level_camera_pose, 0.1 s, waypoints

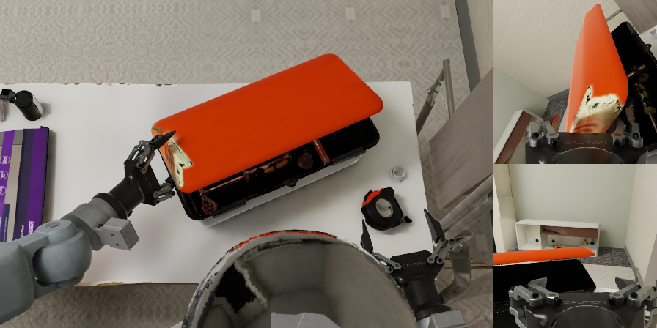R 239 961 274, -15 28 95, 99 -3 16, 101. L -122 1037 418, 56 36 74, 31 74 -59, 70. Camera 1269, 0 94 35, 100 0 0
R560740319485528595599497516101 L469759354556536574531574441070

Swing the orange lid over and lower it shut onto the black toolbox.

L470762353555537575523580444078
